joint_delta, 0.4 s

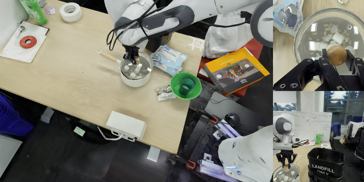R joints 138 -38 -141 -97 -29 112 -6, 600 -122 146, -22 -5 -97, -21 98 0, 37. Camera 307 313 846, 25 -37 -89, -83 -56 0

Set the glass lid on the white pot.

R496497496481500542511464
